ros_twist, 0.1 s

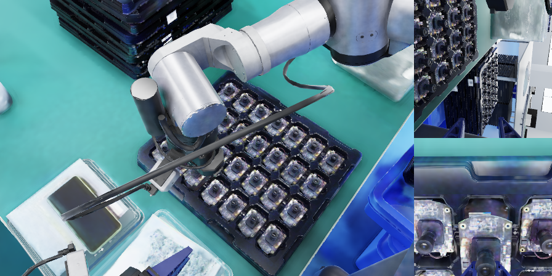R 388 -3 62, 0 0 -100, 100 0 0, 14. L 265 160 180, 1 -95 -31, 0 -31 95, 27. Camera 170 218 701, 34 -39 -86, -76 -66 0

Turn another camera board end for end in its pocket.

right_twist: {linear: {x: -0.002, y: 0.001, z: -0.020}, angular: {x: 0.00, y: 0.00, z: 0.00}}
right_gripper: {position: 0.000}
left_twist: {linear: {x: 0.000, y: 0.000, z: 0.000}, angular: {x: 0.00, y: 0.00, z: 0.00}}
left_gripper: {position: 0.028}
